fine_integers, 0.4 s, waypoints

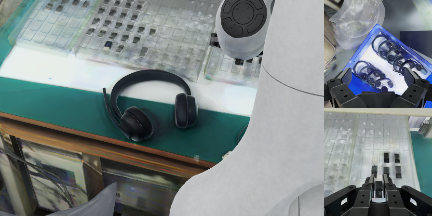R 454 -563 80, 44 -43 -79, -70 -71 0, 13. L 335 244 312, 2 0 -100, -100 3 -2, 85. Camera -178 17 874, 56 -34 -76, -52 -85 0
45445,-56332,7977,25535,-10494,8763,1279,33481,24413,31162,-21798,22427,-230,8490

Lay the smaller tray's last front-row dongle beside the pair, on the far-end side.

56854,-44953,9263,25393,-10696,8688,47,33479,24412,31161,-21798,22427,-229,8491
